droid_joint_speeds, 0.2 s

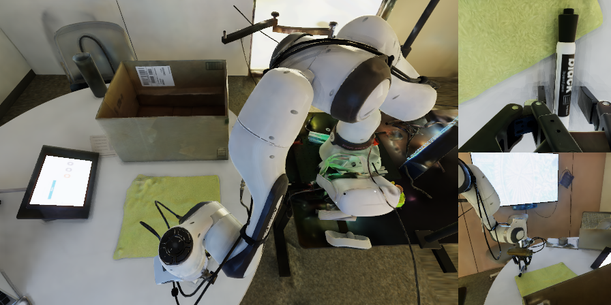R joints 32 49 7 -97 -11 144 -16, 508 404 15, -2 -4 -100, -88 48 0, 39. Camera 411 536 812, 1 -60 -80, -100 -2 0

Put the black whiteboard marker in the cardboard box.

[0.00, 0.00, 0.00, 0.00, 0.00, 0.00, 0.00, 0.55]
